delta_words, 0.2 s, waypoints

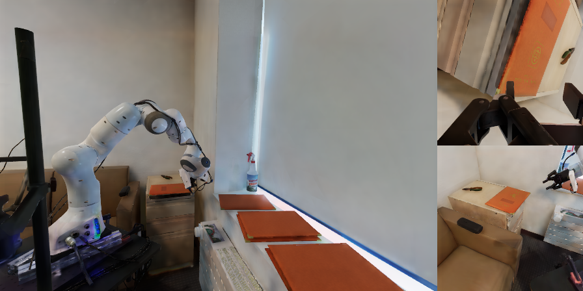R -226 424 1300, -46 57 68, -42 -81 40, 55. Camera 546, 0 11 99, 100 -3 0

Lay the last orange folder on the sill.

R right 20 down 50 away 50 tipaway 13 cw 4 tipleft 10 open 1
